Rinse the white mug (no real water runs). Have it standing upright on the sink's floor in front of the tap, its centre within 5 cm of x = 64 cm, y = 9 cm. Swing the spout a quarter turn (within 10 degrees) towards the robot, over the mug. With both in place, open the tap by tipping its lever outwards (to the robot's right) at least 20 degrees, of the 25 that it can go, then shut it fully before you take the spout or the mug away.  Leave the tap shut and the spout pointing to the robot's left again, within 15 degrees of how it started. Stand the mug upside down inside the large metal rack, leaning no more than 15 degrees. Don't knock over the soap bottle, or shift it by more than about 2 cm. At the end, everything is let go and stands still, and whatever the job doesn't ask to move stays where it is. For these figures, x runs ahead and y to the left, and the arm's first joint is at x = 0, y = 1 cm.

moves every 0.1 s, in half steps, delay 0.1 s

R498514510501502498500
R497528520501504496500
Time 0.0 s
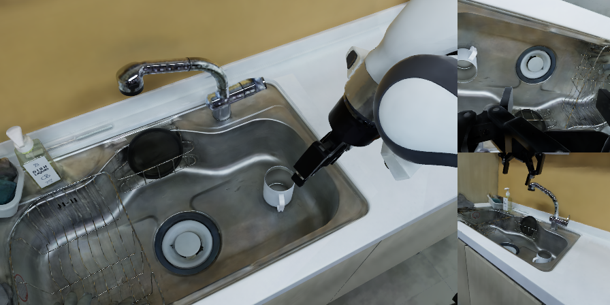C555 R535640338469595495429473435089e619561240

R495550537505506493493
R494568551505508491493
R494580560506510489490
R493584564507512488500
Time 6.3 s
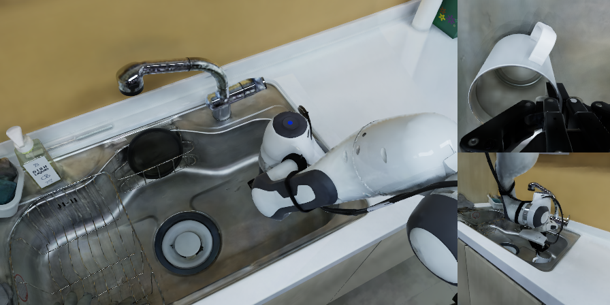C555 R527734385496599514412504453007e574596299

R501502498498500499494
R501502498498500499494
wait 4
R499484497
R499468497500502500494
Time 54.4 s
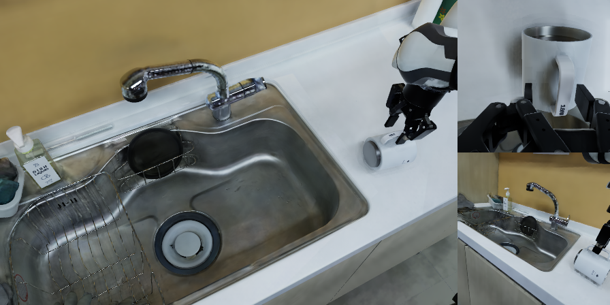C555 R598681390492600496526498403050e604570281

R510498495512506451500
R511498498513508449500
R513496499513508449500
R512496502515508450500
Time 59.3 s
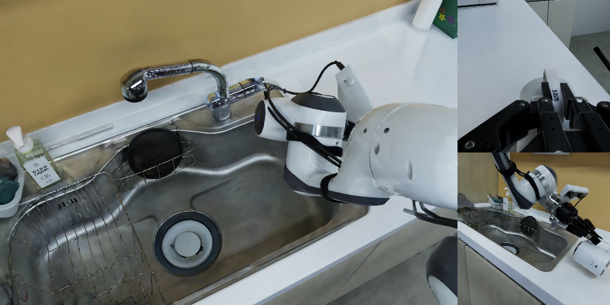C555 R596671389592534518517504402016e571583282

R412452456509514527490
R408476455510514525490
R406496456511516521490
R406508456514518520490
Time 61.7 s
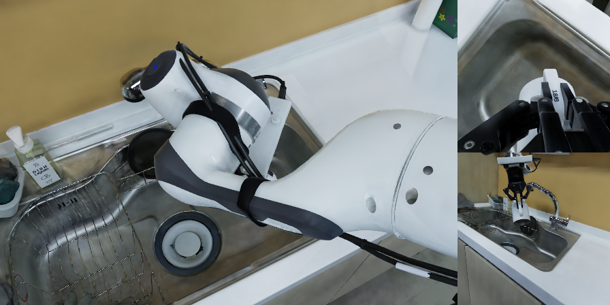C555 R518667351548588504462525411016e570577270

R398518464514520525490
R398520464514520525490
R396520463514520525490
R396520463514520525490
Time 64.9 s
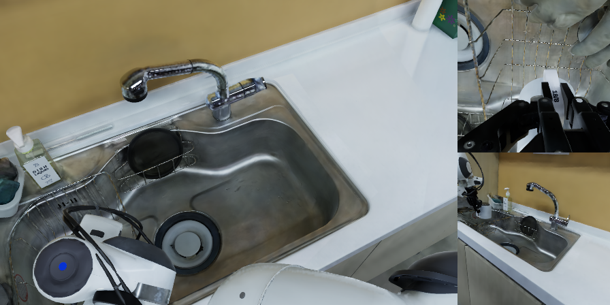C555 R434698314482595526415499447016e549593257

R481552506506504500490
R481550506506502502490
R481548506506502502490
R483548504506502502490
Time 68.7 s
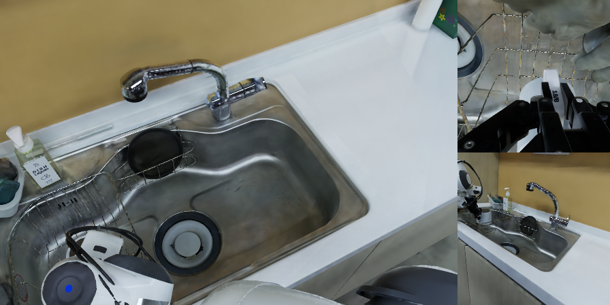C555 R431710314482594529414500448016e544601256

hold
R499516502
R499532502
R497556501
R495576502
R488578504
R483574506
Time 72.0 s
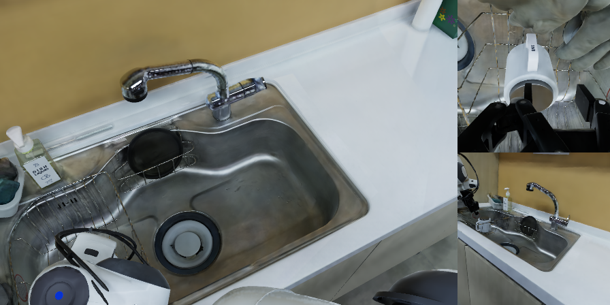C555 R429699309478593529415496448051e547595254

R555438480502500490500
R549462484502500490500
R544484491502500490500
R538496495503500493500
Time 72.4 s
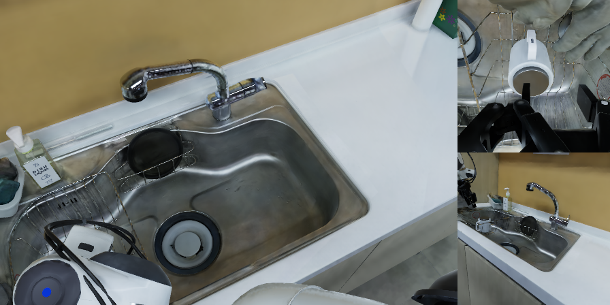C555 R432688306479594528414496448054e552589252

R536502496503500493500
R533502498503500493500
R531498497503500493500
R529496496503500493500
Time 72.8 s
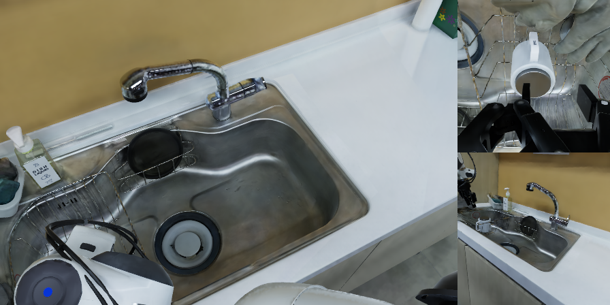C555 R433688306479594528414497448054e553588252

R527496497502500494500
R520496497
R511498498
R506500500
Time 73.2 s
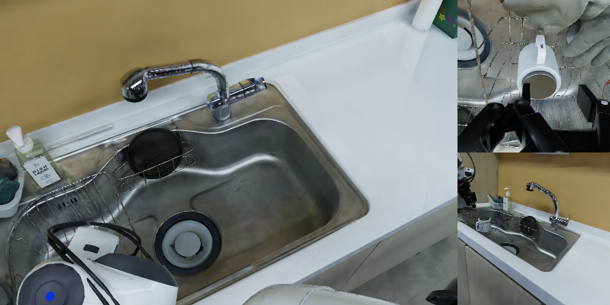C555 R436688305482594529415499448054e554586251

hold
hold
R496502500
R496502500
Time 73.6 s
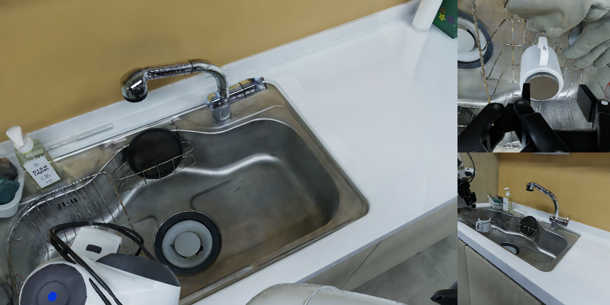C555 R437688305482594529414500448054e555586251

R496502500
R496502500
R496500500
R496500500
R496502500
R496502500
R495500502
R495500502
R495500502
R495500502
R495500502
R495502502
R495502502
R497502501
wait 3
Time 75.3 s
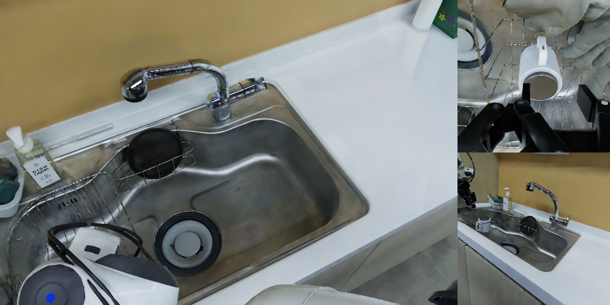C555 R436688305482594529415500448054e554586251

hold
hold
hold
hold
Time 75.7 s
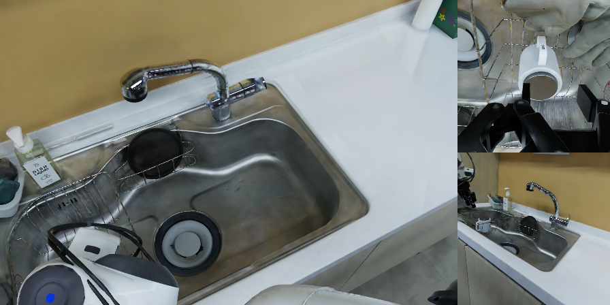C555 R436688305482594529415500448054e554586251

done
